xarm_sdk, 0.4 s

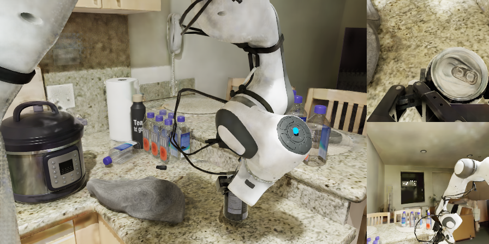R 599 -67 87, 54 46 -71, 65 -76 0, 67. Camera -83 -279 495, 84 46 -29, 48 -88 0
arm.set_servo_cartesian([599.4, -67.3, 87.2, -179.9, -45.0, 40.2])
arm.set_gripper_position(643)

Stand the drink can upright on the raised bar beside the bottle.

arm.set_servo_cartesian([621.8, -99.7, 197.8, -179.5, -45.2, 39.7])
arm.set_gripper_position(253)
